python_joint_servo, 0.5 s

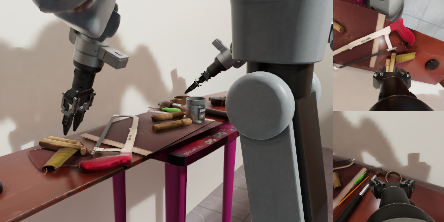R joints -71 45 33 95 29 -31 -24, 509 -369 50, 70 28 -66, 38 -93 0, 101. L joints 24 -29 30 -114 56 -19 73, 432 277 50, 34 10 -93, -29 96 -1, 36. Camera -256 751 296, 60 -76 -24, -79 -62 0
right.servo_j([-1.239, 0.779, 0.572, 1.662, 0.515, -0.540, -0.413])
right.gripper.move(0.101)
left.servo_j([0.423, -0.507, 0.515, -1.989, 0.978, -0.330, 1.268])
left.gripper.move(0.036)

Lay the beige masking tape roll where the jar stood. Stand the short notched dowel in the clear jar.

right.servo_j([-1.193, 0.725, 0.513, 1.618, 0.587, -0.529, -0.384])
right.gripper.move(0.100)
left.servo_j([0.410, -0.533, 0.532, -1.994, 1.011, -0.368, 1.265])
left.gripper.move(0.032)
